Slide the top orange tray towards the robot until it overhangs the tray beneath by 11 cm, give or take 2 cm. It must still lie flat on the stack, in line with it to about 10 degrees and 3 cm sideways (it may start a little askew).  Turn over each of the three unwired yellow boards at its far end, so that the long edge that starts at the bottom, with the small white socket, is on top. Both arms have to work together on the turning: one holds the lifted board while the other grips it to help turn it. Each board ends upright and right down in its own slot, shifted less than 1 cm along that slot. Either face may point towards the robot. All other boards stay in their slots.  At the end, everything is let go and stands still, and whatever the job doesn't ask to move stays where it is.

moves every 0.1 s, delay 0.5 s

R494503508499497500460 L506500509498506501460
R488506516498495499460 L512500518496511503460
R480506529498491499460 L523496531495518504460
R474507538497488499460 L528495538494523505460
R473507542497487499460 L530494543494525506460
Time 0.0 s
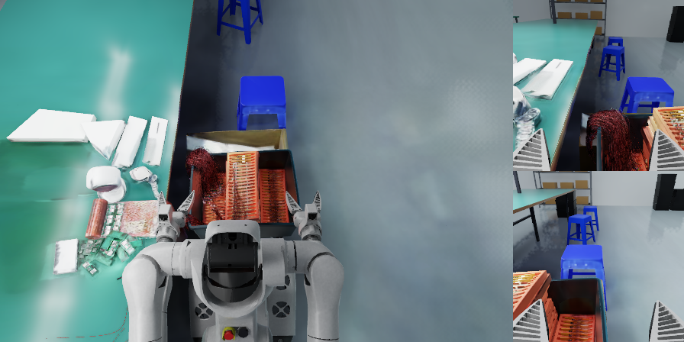C561 R554785388498539592600501502119e536731228 L423781386498536593600497503119e426728224

R472506544498487499460 L530495545495525507460
R472507543497487498473 L527501545494524507474
R472507543497487498491 L524506544494524507493
R471506543497487499500 L523512544494525507500e442480598
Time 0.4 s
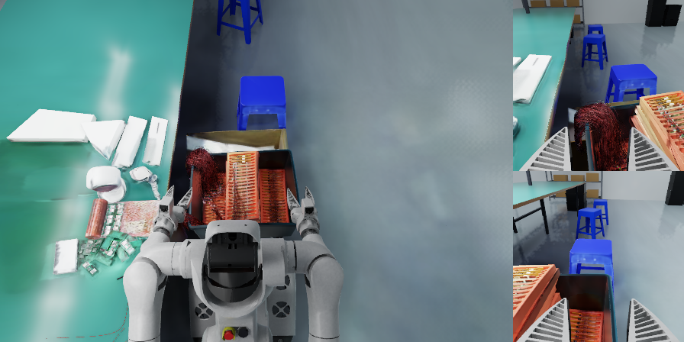C561 R548789394491544589599500510056e541742235 L428784393513544589599500485055e416740234

R472507543497487499500 L521517544494524508500e451465595
R473507543497487498500 L518518545494524509500
R474507543497487498500 L517515547495523508500
R474507542497488498500 L514512551496522507500
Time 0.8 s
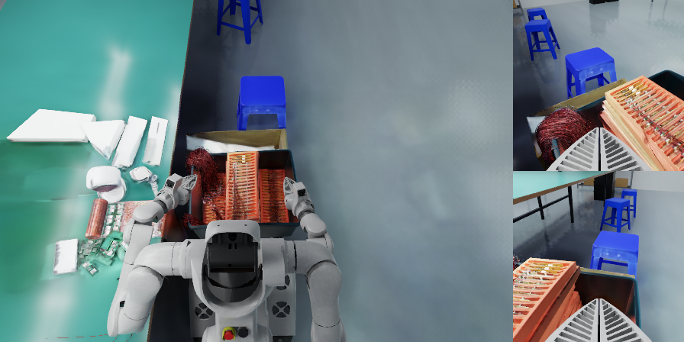C561 R538794409476549584596499528000e552764256 L441786409539555574588503452000e391756269

R475507543497488498500 L513509554496523507500
R477515533498491499500 L512509551499517506500
R481523525499494499500 L515512545501513504500
R484523512500497500500 L518515525501507501500
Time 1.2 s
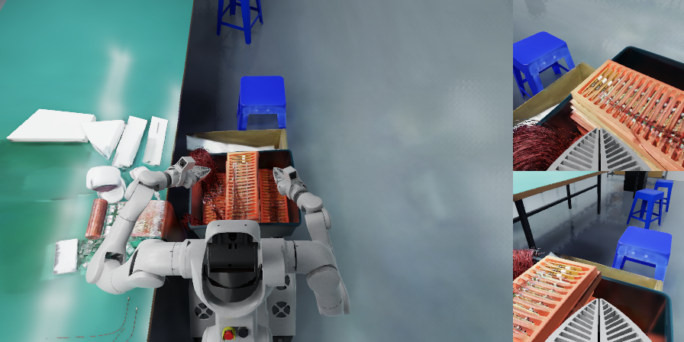C561 R526799424463554575590500545000e561775283 L453797422556567549565501424000e374746306

R493518507 L513512513
R497510503e501500498 L507509503
R500506500e503499499 L503505500
L500503501
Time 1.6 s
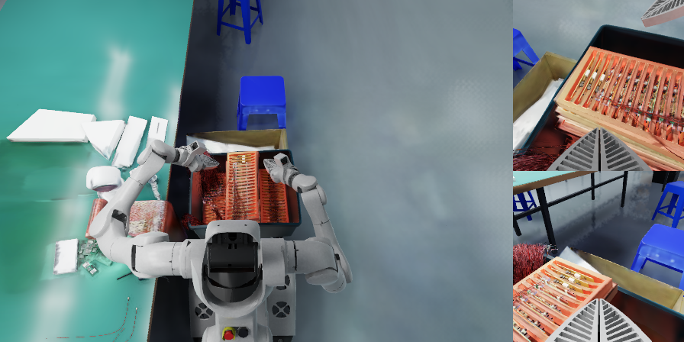C561 R515806437453558566582501557000e566776303 L461809436561575525540498409000e376735336

L500503501
R499501499
R499501499
hold
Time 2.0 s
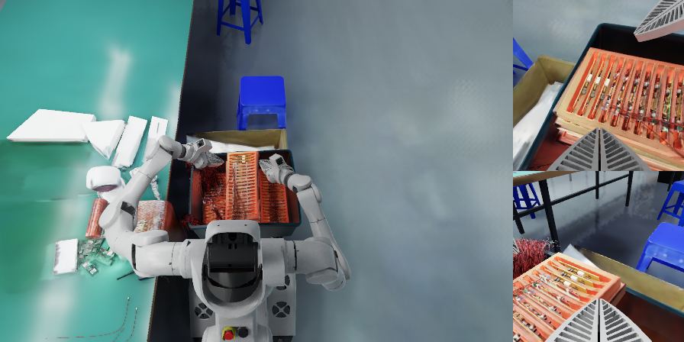C561 R512811440452558566581501558000e565776304 L465812441562575524537499407000e381736343

hold
hold
hold
R499509499 L500508499
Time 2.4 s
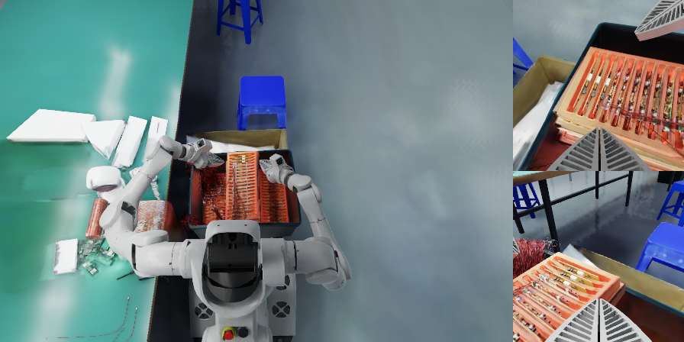C561 R512811440452558566581500558000e566776304 L465813441562575524537499407000e381736343

R499517499 L500516498
R499522498 L501523497
R500523499 L501524498
R499518500 L503518498
R499512501 L505512499
R500505502 L504505500
R502502502
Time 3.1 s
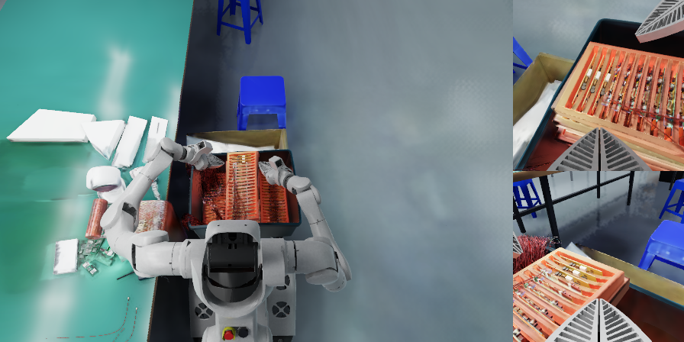C561 R511816439452558565581501559000e565776303 L465817441562575524537499407000e381738343

R502500502
R502500502
R502500502
R502500502
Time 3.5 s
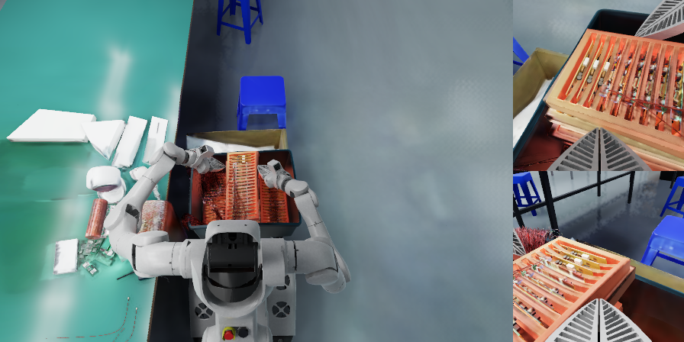C561 R509822438452558565581502559000e565777301 L466824440562575524537499407000e383740343

hold
hold
hold
R499499500 L501500500
R497499500 L503500500
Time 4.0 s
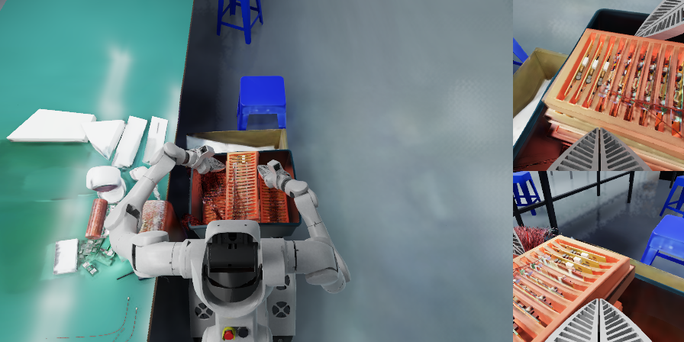C561 R510822438452558565581501558000e564777301 L466824440562575524537499407000e383740343

R496500500 L504500500
R496500501 L505500499
R496499501 L504499499
R496499500 L505499499
R495499500 L506499499
R495499490 L506498490
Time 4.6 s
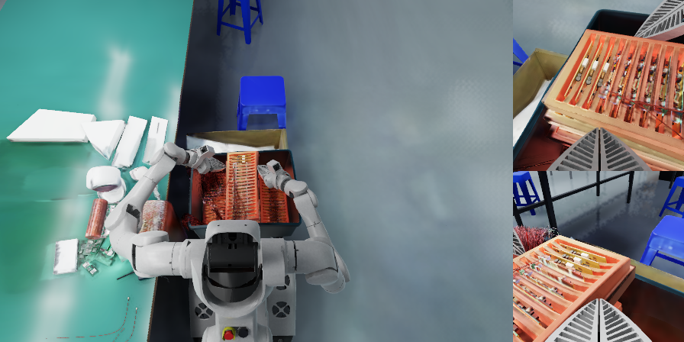C561 R509823439452558566581501558000e564777301 L467824441562575524537499407000e383741343

R495499481 L506498480
R493500471 L505499470
R494501468 L505500466
R494501466 L506500464
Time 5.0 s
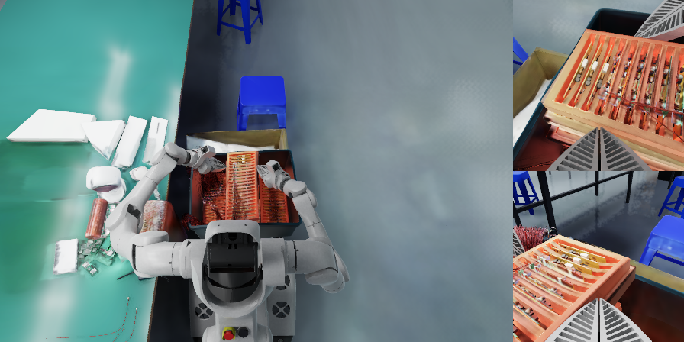C561 R509823439453558566582500558000e563777300 L467824441561575524537499407000e384741343

R494500466 L506500464
R493500468 L506501465
R493501473 L507501468498502499500
R493501477 L507501472498502499500
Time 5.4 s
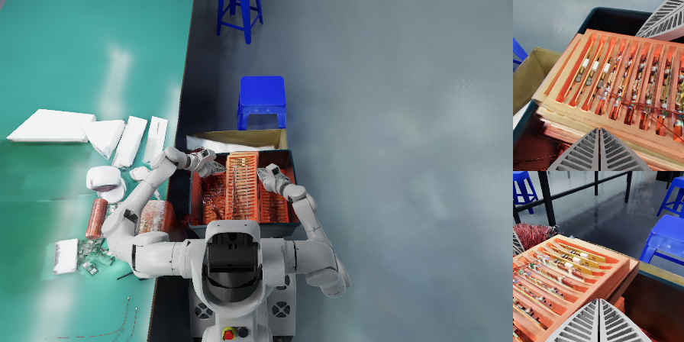C561 R509823433454558567582499557000e564776294 L467824435560576525538501407000e381742338

R494501484 L507501480498502498500
R494501486 L507501482498501498500
R494501486 L507499482498501498500
R493501486 L508500482498501498500
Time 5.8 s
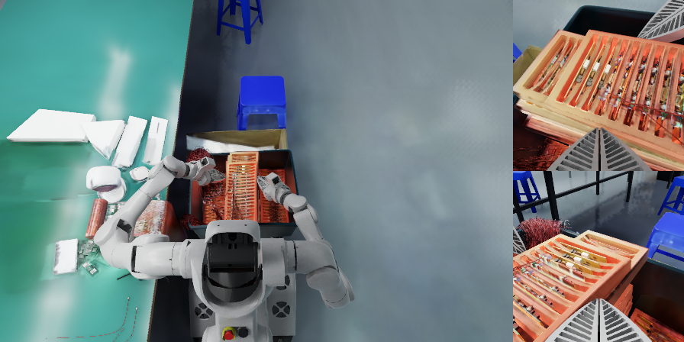C561 R509822422454558567582499557000e565775284 L467824425560576526538502407000e377742330

R494501487 L508500484498501498500
R494500488 L508499484498502498500
R493500490 L507499486498502498500
R493500491 L507499487
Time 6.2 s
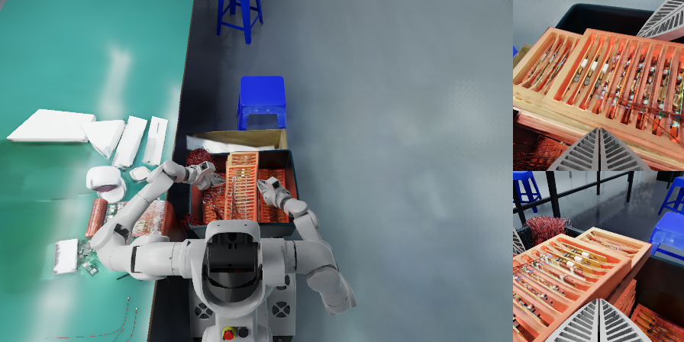C561 R509822418454558567582499557000e566773279 L467824420560576526538502407000e375742327

R494500490 L508499486
R494500490 L508499486
R493500492 L508498488
R493500494 L508498490
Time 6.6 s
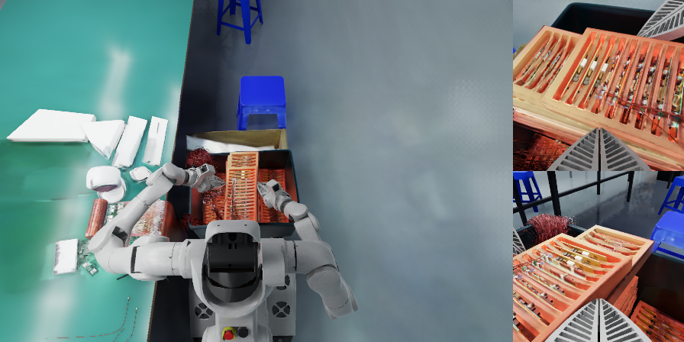C561 R509823415454558567582499557000e566772276 L467824417560576526538501407000e375742324

R493500495 L508498491
R493500495 L508498491
R493500495 L508498491
R493500495 L508498491
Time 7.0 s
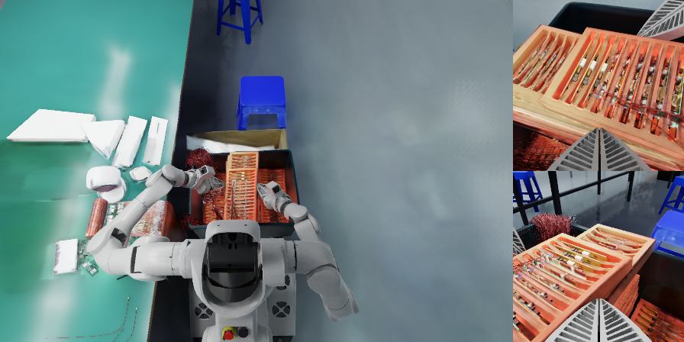C561 R509823413454558567582499557000e566771274 L467824416560576525537502407000e374741323

R493500495 L508498491
R493500495 L508498491
R493500495 L508498491
R493500495 L508498491
R493500495 L508498491
R493500495 L508498491
R493500495 L508498491
R501497495 L501495491
R508494495 L493492492
R507477496 L494477495
R500464497 L497464497499501501500
R486469506499509501500 L508466506497506509500
R476478516499518501500 L515474518496511516500
R469489524499523502523 L518472538499514519519
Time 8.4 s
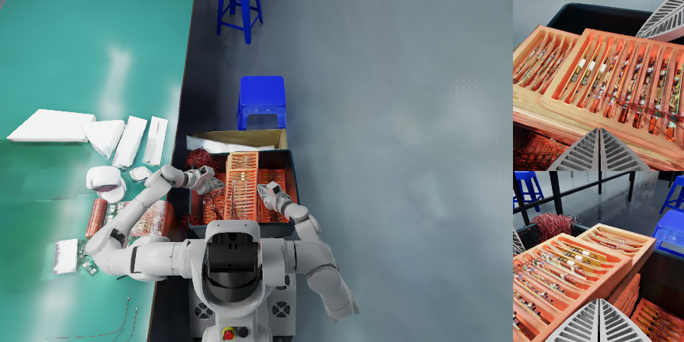C561 R510822412453558566582500558000e566771274 L467823414561575524537500407000e373741323

R470497528500526502523 L519473546500514520519
R468503527499526502517 L521474547500514520516
R468504526499526502500 L523474545500514519500e565439573
R474502522500520502500 L520478535500511514500e556445551
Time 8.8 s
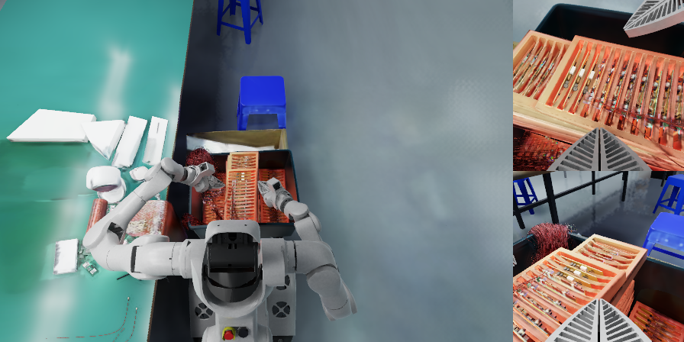C561 R508813413459559569586500551000e561772275 L468816411557581515530497405000e374735331

R479502516500514502500 L517477530501508510500
R490500509500507501500 L511487514500505505500
R495498504e496500506 L506492506
R501498502e503503504 L501497501
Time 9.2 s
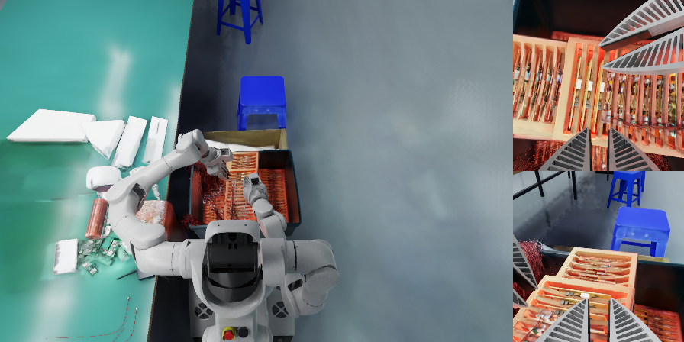C561 R496814422485560578598501518021e531773277 L475814422532595500511497401019e391722362

R498499501
R497499500
R497499500
R498499500
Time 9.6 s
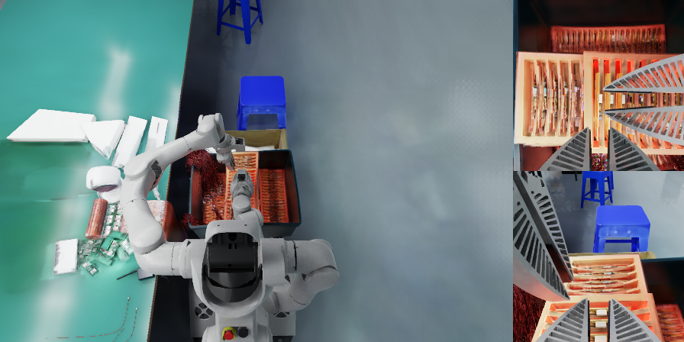C561 R490815427498560580600502501021e514767280 L480809431520598497501497400019e407709375

hold
hold
hold
hold
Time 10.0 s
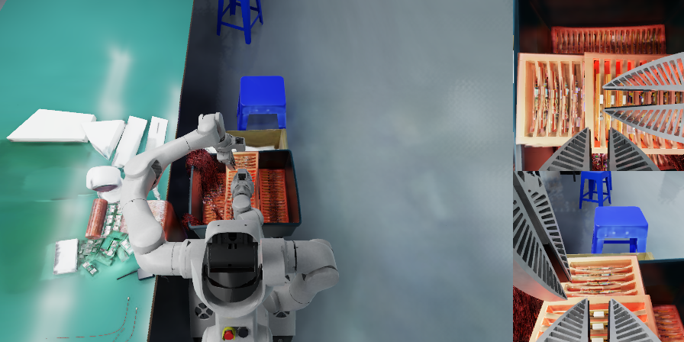C561 R490814427498560580600502501021e515768280 L480808431520598497501497400019e407708376

R500502502
R501503504
R502503505499501500500
R502502505
R501503504e508507510
R502504504e511508510
R505503507500501498500
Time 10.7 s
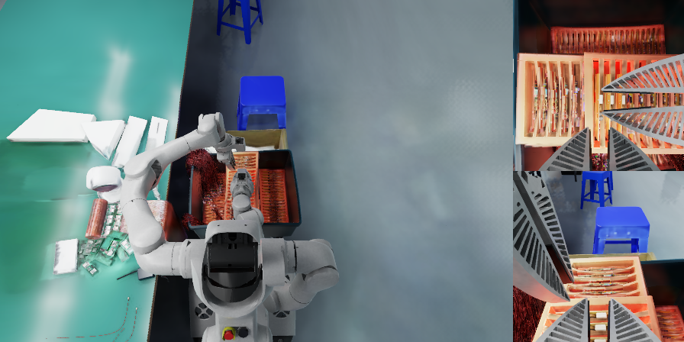C561 R490814427498560580600502501021e515768281 L480808431520598497501497400019e407708376

R504503505
R503503504
R503504504e507505508
R502505505e509506509
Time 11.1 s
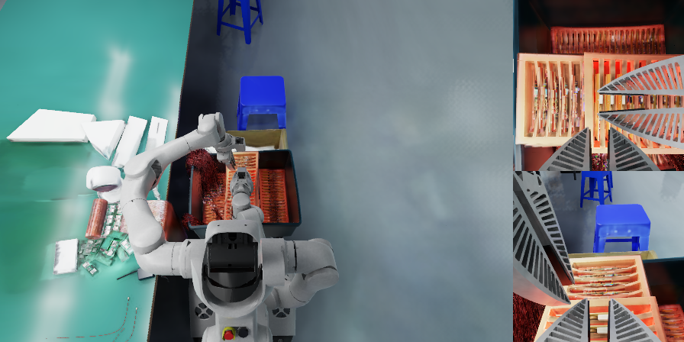C561 R489815429498561579600503501021e516769283 L480808431520598497501497400019e407708376

R504503505
R503503503
R502505501
R502506500
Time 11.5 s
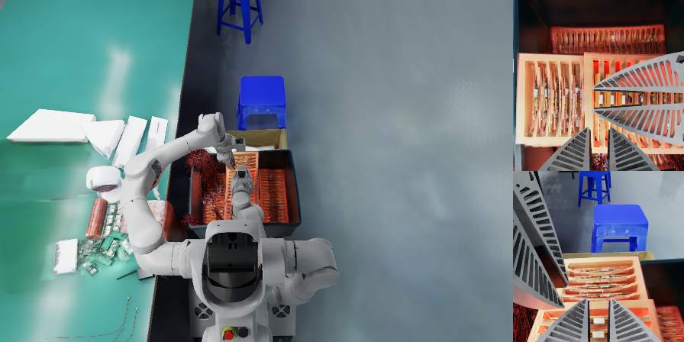C561 R490816430499561579600502500021e517770286 L480808431520598497501497400019e407708376

R502506500e508504504
R502507500e509505505
R503503501
R500500500
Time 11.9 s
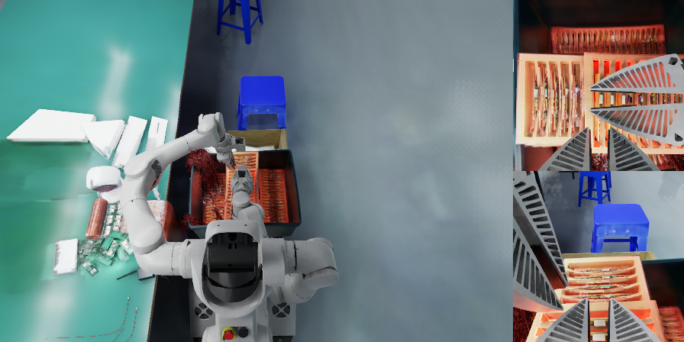C561 R490818431499561579600502500021e520772287 L480808431520598497501497400019e407708376

hold
hold
hold
R502501501500500500495
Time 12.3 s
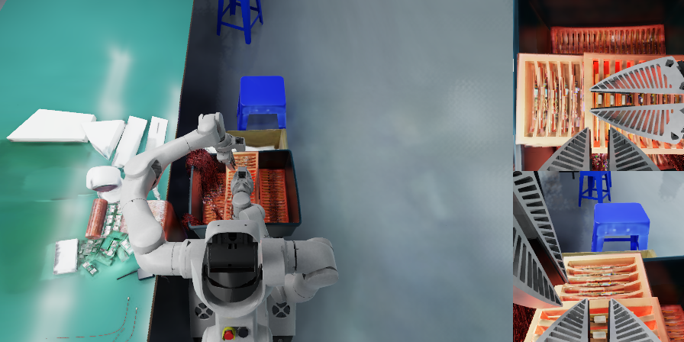C561 R490819431499561579600502500021e522773288 L480808431520598497501497400019e407708376

R504501501500500499495
R503501501500500499494
R502501500500500499494
R502501500500500499495
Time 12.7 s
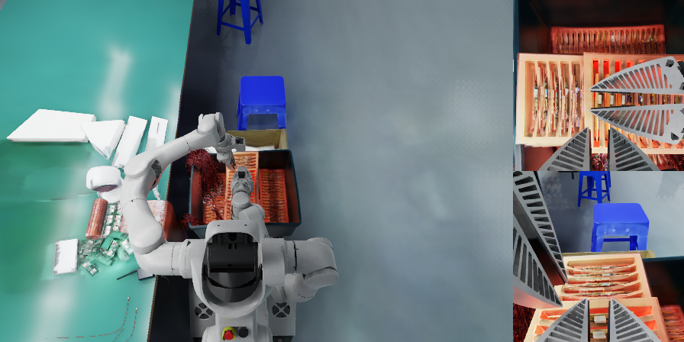C561 R490819431499561579600502500021e522773288 L480808431520598497501497400019e407708376

R502501500500500500495
R502501500500500500495
R502501500500500500495
R502500500500500500507
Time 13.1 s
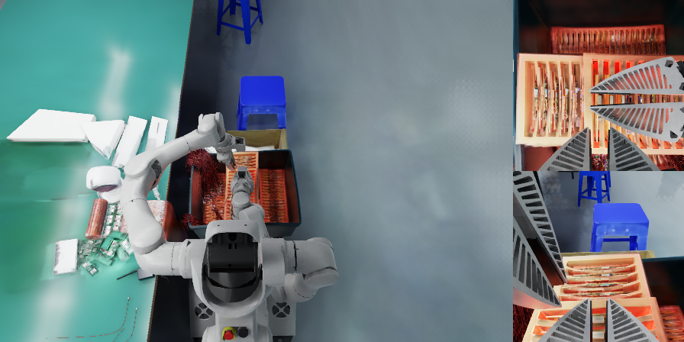C561 R490819431499561579600502500014e522773288 L480808431520598497501497400019e407708376

hold
R502497500 L501509501502500501500
R502493500 L502518503503499502500
R501490500 L503522501502499503500
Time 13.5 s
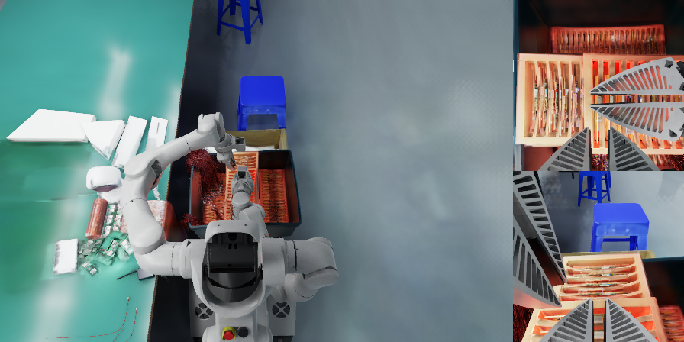C561 R490819431499561579600501500012e522773288 L480808431520598497501497400019e407708376

R501488501 L503520500e511497504
R500488501 L502515500e509491504
R500488502 L502505505501500501500
R499492501 L502501504501500501481
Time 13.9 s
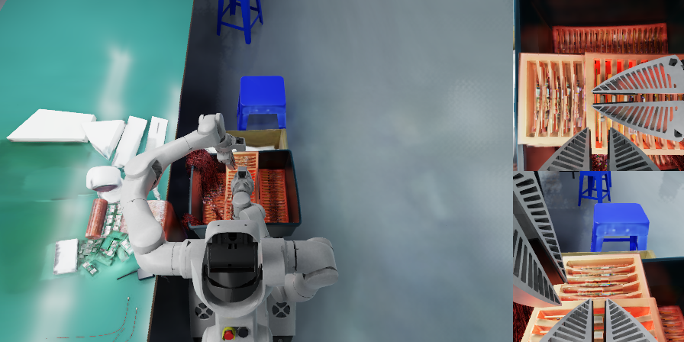C561 R490819431499561579600501500012e522773288 L480810432519598499501499400019e408708376

R499495501 L502500501501500500481
R499497501 L501500500500500500494
R499497501 L500500500500500500494
R499498501 L500500500500500500495
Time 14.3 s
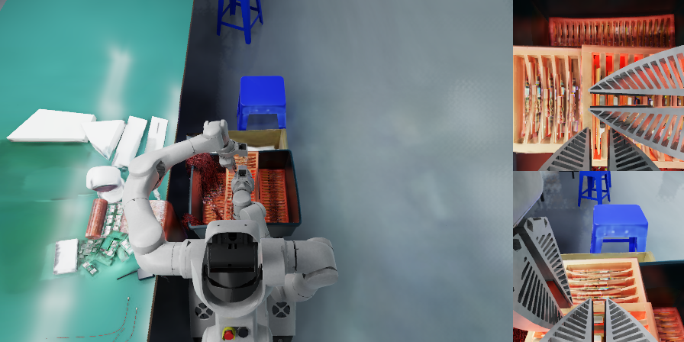C561 R491815431499561579600501500012e521773289 L480818432516599500501499400019e411709377

R499497501
R499498501
R499498501
R499498501
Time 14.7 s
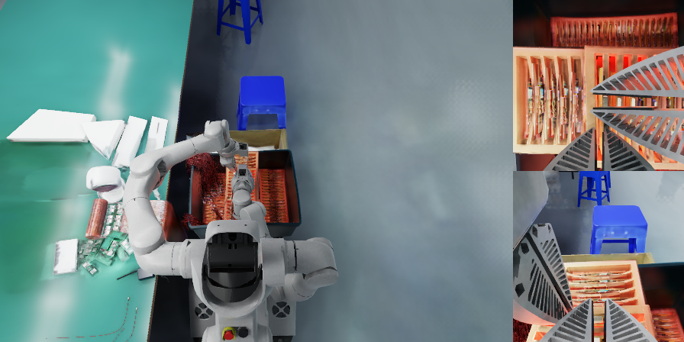C561 R491814431499561579600501500012e521772289 L481818432516599500501500400006e412708377

R499498500
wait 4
R499500500500500500514
R499500500500500500507
hold
R502502500
R502502500
R502502500
R501496490
R501488481
R510481473502492501500 L500492499
